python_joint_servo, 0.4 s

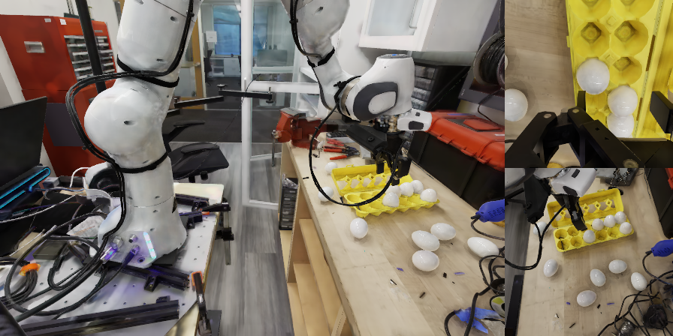R joints 9 23 5 -117 -5 156 6, 647 155 117, 25 6 -97, -18 98 1, 64. Camera 226 -481 478, 2 88 -47, 100 -1 2
arm.servo_j([0.154, 0.406, 0.080, -2.040, -0.080, 2.731, 0.112])
arm.gripper.move(0.064)

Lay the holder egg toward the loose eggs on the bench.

arm.servo_j([0.132, 0.510, 0.063, -2.055, -0.101, 2.942, 0.068])
